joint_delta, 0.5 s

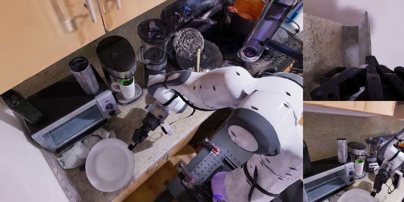R joints -8 12 5 -139 74 100 -60, 416 222 160, -11 96 -26, 3 27 96, 2. Camera 202 303 1006, 33 -32 -89, -70 -72 0

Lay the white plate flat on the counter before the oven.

R501477501463503504499499
